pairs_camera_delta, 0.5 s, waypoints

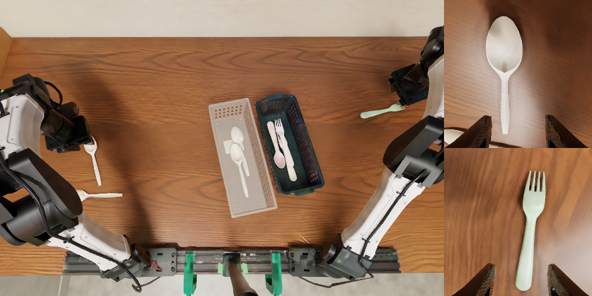R 534 -156 790, 20 19 96, 30 92 -25, 39. L -391 -10 740, 3 33 94, 93 -36 10, 40. Camera 786, 0 -33 -95

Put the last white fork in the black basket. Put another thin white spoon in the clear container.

R: position x=+14 y=+7 z=+10 rotation rx=-0.6 ry=+2.2 rz=+2.5 grip=+1 | L: position x=-12 y=+4 z=+3 rotation rx=-0.7 ry=-0.6 rz=+1.0 grip=+1
